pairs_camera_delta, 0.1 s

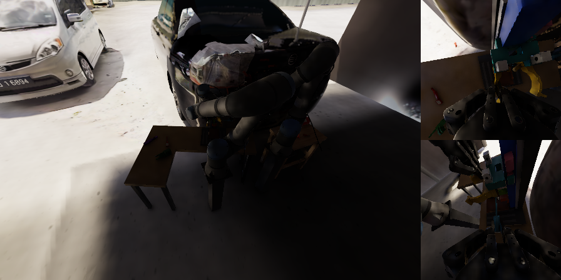R 166 -168 1209, -58 72 39, 4 -45 89, 16. L -20 -151 1172, 7 50 86, 98 15 -16, 9. Camera 1448, 0 -70 -71

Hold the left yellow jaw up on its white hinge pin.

R: position x=+0 y=+0 z=+0 rotation rx=+0.0 ry=+0.1 rz=-0.1 grip=-15 | L: position x=+0 y=-1 z=-2 rotation rx=+0.0 ry=+0.1 rz=+0.0 grip=-8
